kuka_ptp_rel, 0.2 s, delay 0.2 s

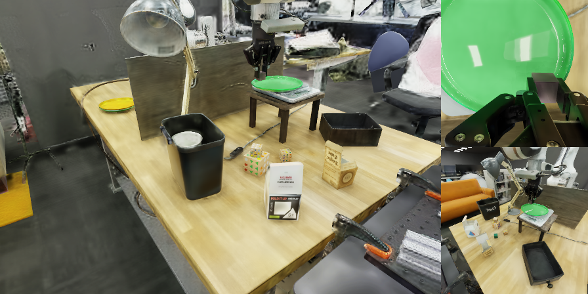R joints 1 38 -13 -87 10 126 -7, 705 -115 221, 2 0 -100, 17 99 0, 25. Camera 18 564 476, 70 -51 -49, -60 -80 -2

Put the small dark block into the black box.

PTP_REL {A1 -1.62, A2 -4.26, A3 -2.01, A4 -7.61, A5 0.02, A6 3.37, A7 -0.24}
GRIP(0.1)
